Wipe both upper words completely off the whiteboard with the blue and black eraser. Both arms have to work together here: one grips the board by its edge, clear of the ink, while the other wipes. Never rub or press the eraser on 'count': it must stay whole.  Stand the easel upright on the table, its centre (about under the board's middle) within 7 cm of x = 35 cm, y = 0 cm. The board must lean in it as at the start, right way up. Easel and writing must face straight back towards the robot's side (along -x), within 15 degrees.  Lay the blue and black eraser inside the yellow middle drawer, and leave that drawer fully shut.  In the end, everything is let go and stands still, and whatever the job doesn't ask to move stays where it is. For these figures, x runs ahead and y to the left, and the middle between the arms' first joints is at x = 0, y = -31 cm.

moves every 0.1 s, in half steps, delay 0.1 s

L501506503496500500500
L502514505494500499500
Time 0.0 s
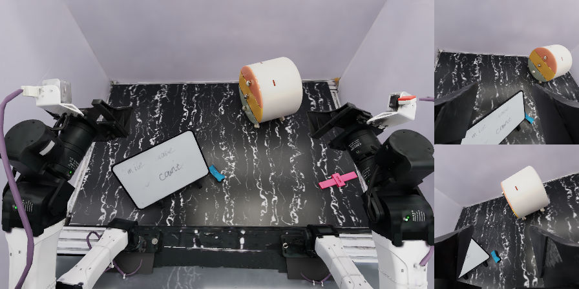C560 R567613334487510599589546507087 L440609336517506598596475484087

L501534514483498498500
L504550522477496497500
L505572532464494495500
L504588539457490495500
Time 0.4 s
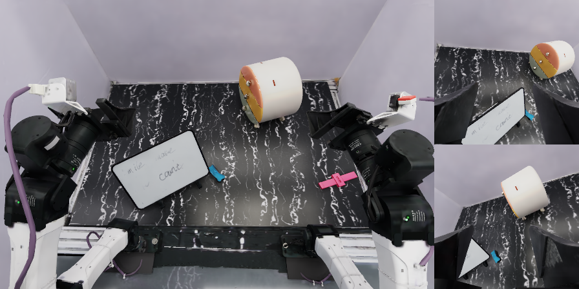C560 R567613334487510599589546507087 L441613338517512598596474487087

L502574530464490495500
L501576528464490495500
L500574525464488495500
L499562520469490495500
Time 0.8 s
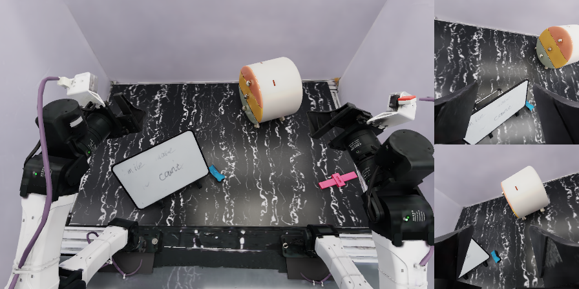C560 R567613334487510599589546507087 L442626345515533593596471495087

L501568523466490495460
L502572526464488495460
L500560521469490495460
L501564523467488494480
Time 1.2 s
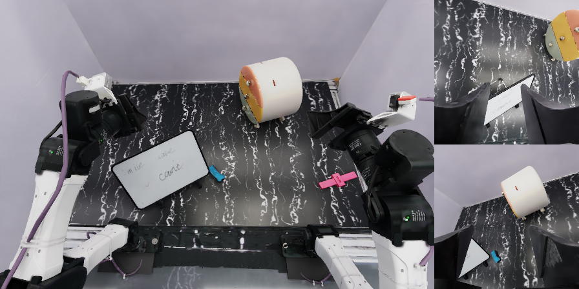C560 R567613334487510599589546507087 L443638350513550586595469504047

L501564523466488495485
L501550519473490495495
L502556522469488495500
L503554524469488495500
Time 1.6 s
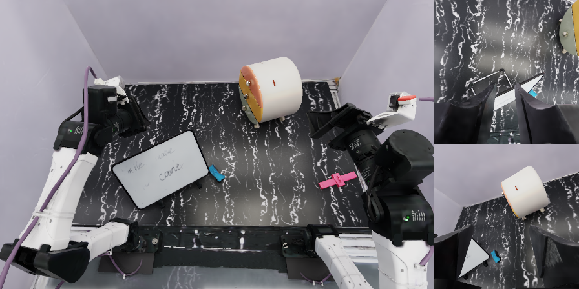C560 R567613334487510599589546507087 L444650354511566575594470513030

L502540522473488495500
L503544524471488496500
L503546524470488493500
L503530520476488494500
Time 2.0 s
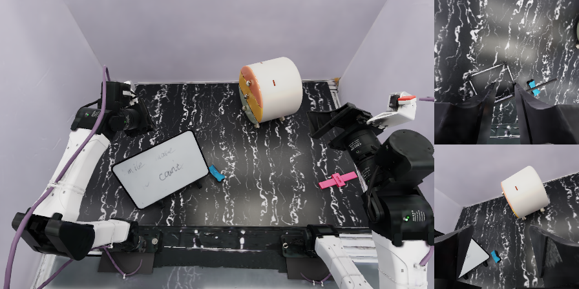C560 R567614334487510599589546507087 L445661357508578562593472522030

L503542520472488494500
L507548517468488492500
L507532517474490493500
L510546515470490493500
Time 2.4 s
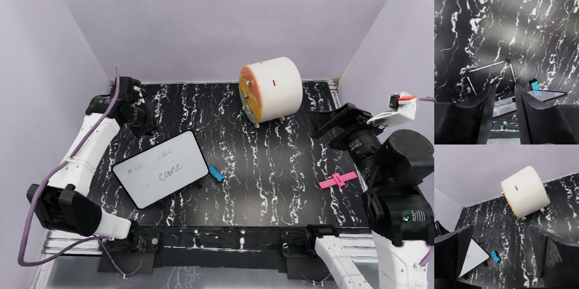C560 R567614334487510599589546507087 L446671361506588548592476531030

L512552511465488493500
L511536508472490492500
L517548507468490492500
L521552500465488493500
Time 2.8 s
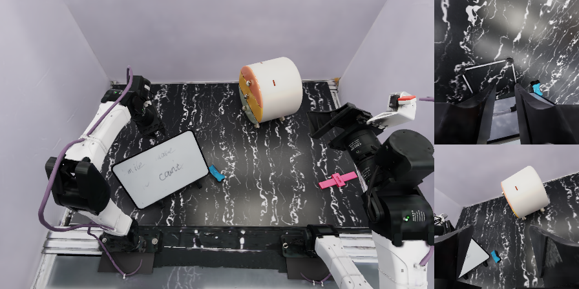C560 R567614334487510599589546507087 L448682363506595532590481538030

L520538501472490494500
L526548494469490495500
L532552487464490495500
L533544488469490495500
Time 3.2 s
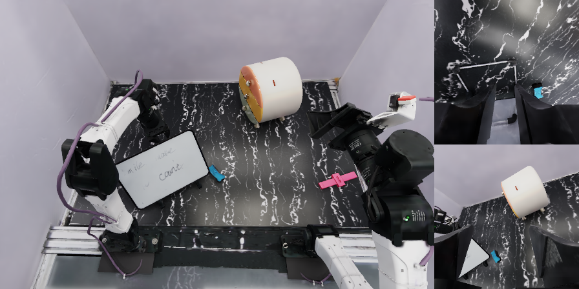C560 R567614334487510599589546507087 L450692364506598517588487545030

L543550480466492495500
L544548469468492496500
L545540467470492497500
L537526474477492497500
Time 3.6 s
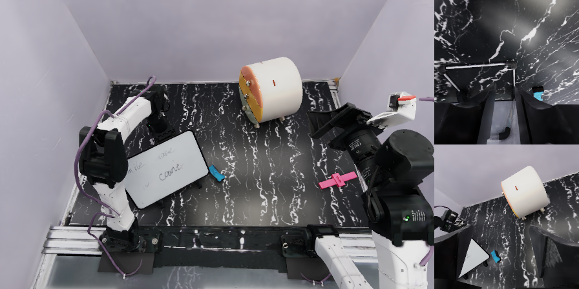C560 R567614334487510599589546507087 L455703362507600501587493549030

L530520473479492498500
L526512473483494498500
L526510473483494498500
L525510470482496499500
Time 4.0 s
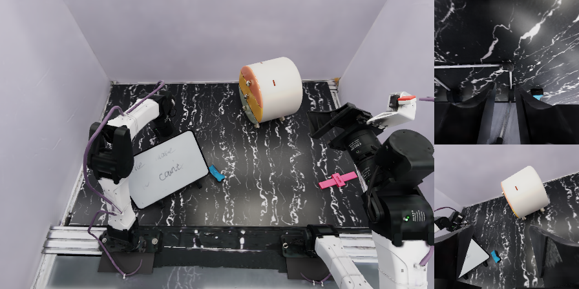C560 R567614334487510599589546507087 L459708360508600494586496551030

L521510470484496500500
L516510470484496500500
L513506471486496501500
L512508470484496500500
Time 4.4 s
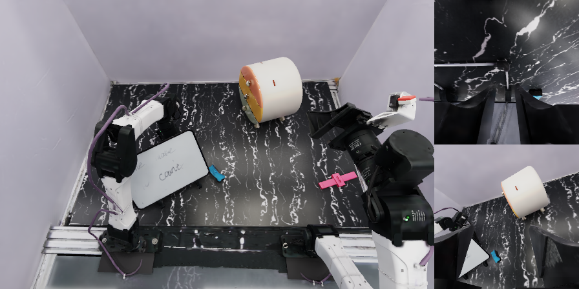C560 R567614334487510599589546507087 L462710359508599491585498552030

L511512467484496500500
L508510468484498500500
L506506472486498501500
L505502478488498501500
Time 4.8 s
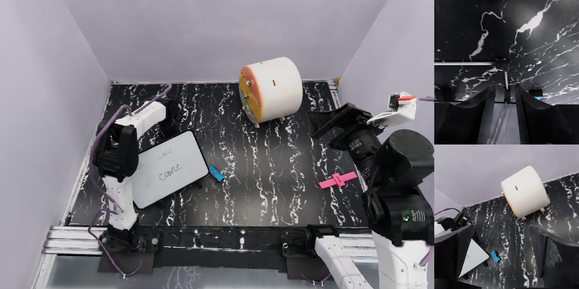C560 R567614334487510599589546507087 L464711357508599489585499552030

L502500479488498501500
L502498479488498501500
L502498479490498502500
L501498480490498502500
L500496484493498501500
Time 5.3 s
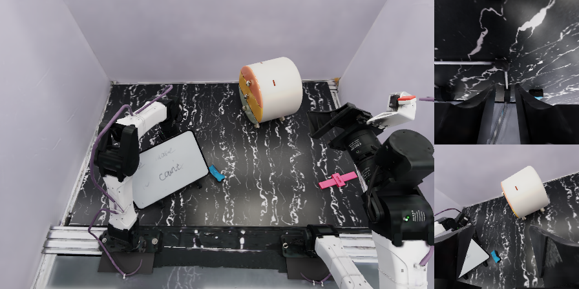C560 R567614334487510599589546507087 L464712356508599487585501553030

L498498490
L498498495
hold
hold
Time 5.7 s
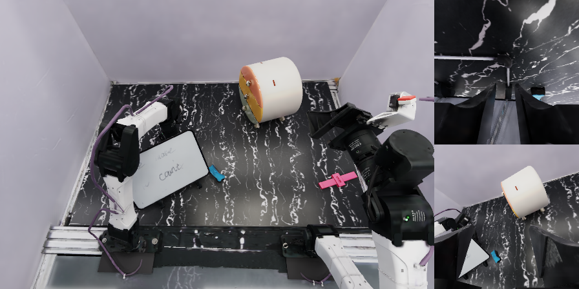C560 R567614334487510599589546507087 L464711354508598484585502553030

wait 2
L496506498
L497512494
L494522490
L497526494
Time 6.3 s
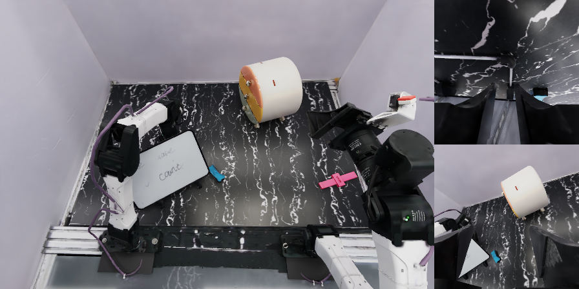C560 R567614334487510599589546507087 L464713352507598481584504553030

L499524502508502498500
L502514508511502497500
L504510514511502497500
L503510515511502497500
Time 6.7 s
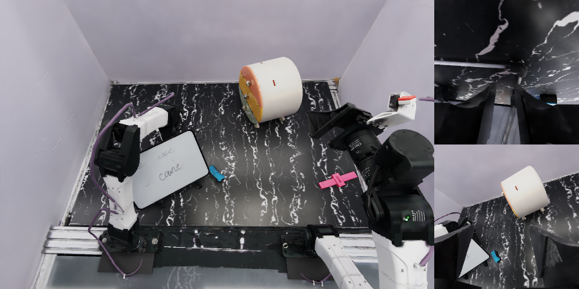C560 R567614334487510599589546507087 L463717349506597478584507553030

L504512518514502496500
L504514518514502496500
L504516518513502498500
L503510520511502497500
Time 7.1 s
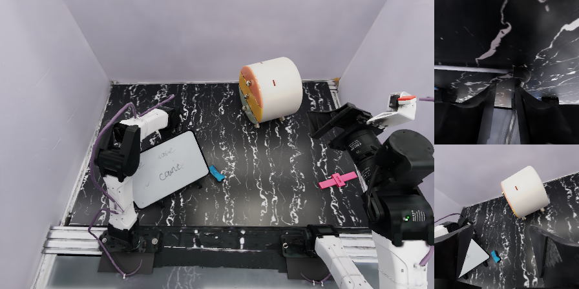C560 R567614334487510599589546507087 L463718348506597478584506553030

L503510520511502497500
L501510519511502497500
L504510518511502497500
L504510518511502497500
L504510518511502497500
L504510518511502497500
L504510518512502499500
L504508518512504499469
L503504520513502498469
L499500518510502498481
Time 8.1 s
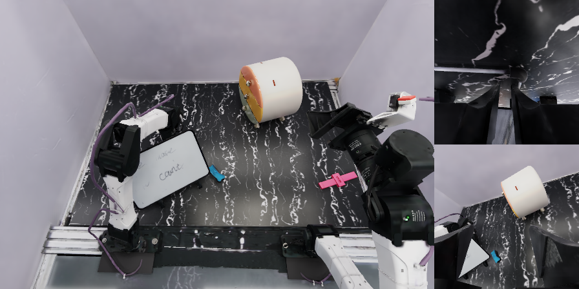C560 R567614334487510599589546507087 L464719349509598480584504554009

L494496511508502502500
L495496509508502502500
L497496510508502502500
L496496512508502502500
L495496509508504502500
L494496511508504502500
L495496509508502502500
L493490512508504502500
L491484516508506502500
L484484530505514503500
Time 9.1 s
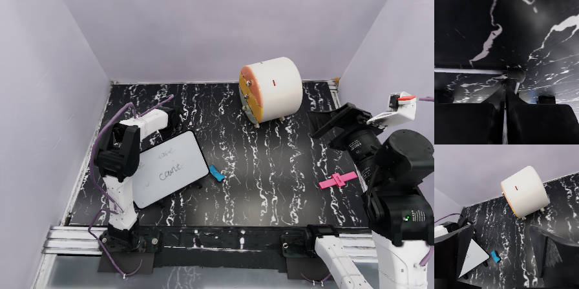C560 R567614334487510599589546507087 L464719349509598480584503554000

L477482542505520503500
L468484560506528501500
L458492557499532502500
L452500547494536503500
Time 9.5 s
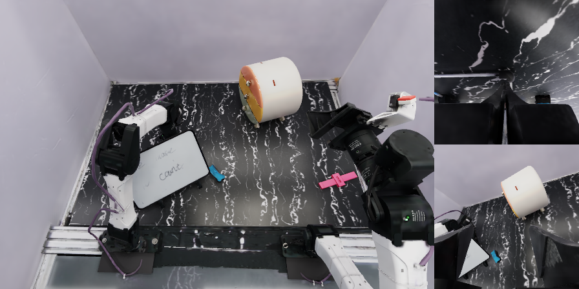C560 R567614334487510599589546507087 L462716357508599486588500547000

L450502546494538503500
L447504549495538504500
L445504552496540503500
L442506548495540504500
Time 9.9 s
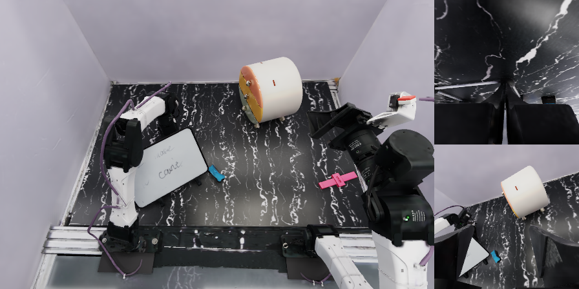C560 R567614334487510599589546507087 L457716365506599485595500532000

L443502542494540503500
L448498533492538502500
L452496531492538502500
L460498519490530502500
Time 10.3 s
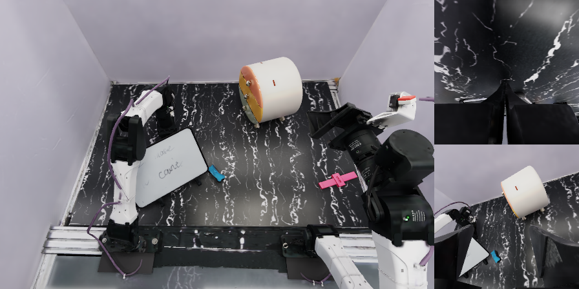C560 R567614334487510599589546507087 L451718373502599486598500518000

L466502509490524502500
L476502494488516501500
L484498491490512502500
L490496493493506501526
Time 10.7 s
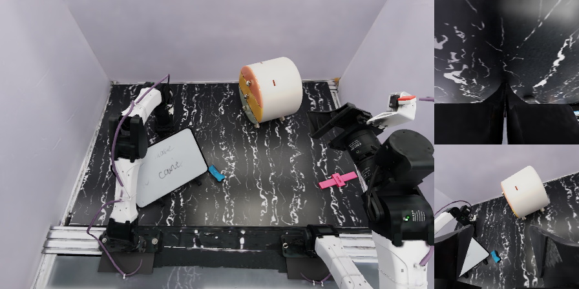C560 R567614334487510599589546507087 L446718377500599485600501507000

L493496496495504502526
L493496496494502499522
L493496496494502499500
L496498495
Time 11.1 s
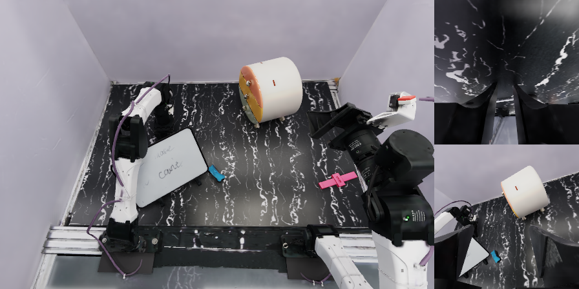C560 R567614334487510599589546507087 L446718377499599484600502504025

L497500494
L498500495
L501490498
L502482501
